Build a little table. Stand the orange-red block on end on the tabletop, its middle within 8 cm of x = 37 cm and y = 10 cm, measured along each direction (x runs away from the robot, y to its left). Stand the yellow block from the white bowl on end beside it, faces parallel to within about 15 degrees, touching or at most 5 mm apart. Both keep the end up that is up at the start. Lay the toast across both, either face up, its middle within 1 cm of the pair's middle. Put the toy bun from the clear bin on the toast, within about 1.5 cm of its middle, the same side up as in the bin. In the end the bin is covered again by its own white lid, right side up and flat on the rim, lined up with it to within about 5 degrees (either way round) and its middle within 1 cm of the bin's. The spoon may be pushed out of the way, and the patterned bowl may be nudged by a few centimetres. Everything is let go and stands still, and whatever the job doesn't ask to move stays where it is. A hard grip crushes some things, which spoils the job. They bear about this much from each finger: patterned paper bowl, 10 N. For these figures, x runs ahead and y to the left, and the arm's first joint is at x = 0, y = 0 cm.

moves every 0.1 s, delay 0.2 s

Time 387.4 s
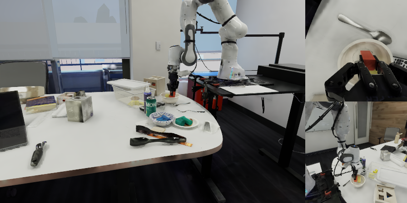C518 R540601601500600500441500420029e584434606

R524441481500505501490
R534448470500509501490
R547476454500515500490
R556502444500519500490
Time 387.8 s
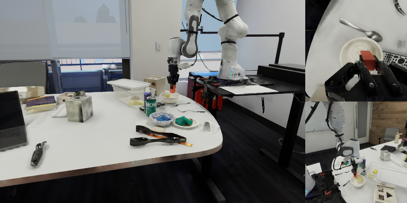C518 R541586597500600500438500421029e595425603

R556528441500522500490
R551545442500522501490
R537555456501517502490
R526561469501512502490
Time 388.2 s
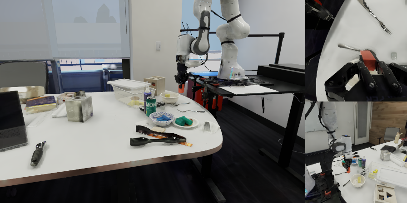C518 R558587578502600499425501434029e601423595

R512557485501508502490
R501550493500505502490
R496539498499504502490
R495530499499503503490
